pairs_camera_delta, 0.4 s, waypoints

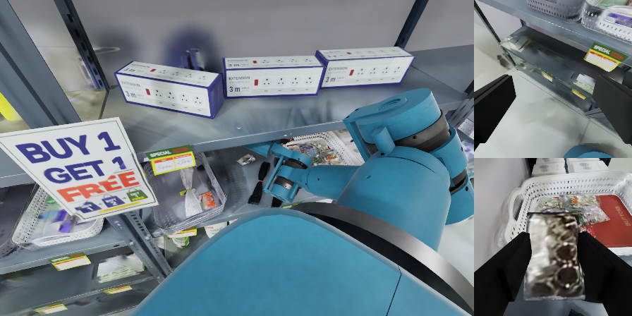R 198 -88 972, 79 21 57, 26 73 -63, 41. L -562 429 498, -58 6 81, 66 -54 52, 72. Base. Head -49 46. Camera 772, 0 -69 -72

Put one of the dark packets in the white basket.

R: position x=+79 y=-13 z=+38 rotation rx=-1.6 ry=-4.1 rz=+3.4 grip=-20 | L: position x=+0 y=+0 z=+0 rotation rx=+0.2 ry=+0.0 rz=+0.0 | base forward=+0 left=+0 turn_left=+0.0 | head pan=+0.1 tilt=+0.0
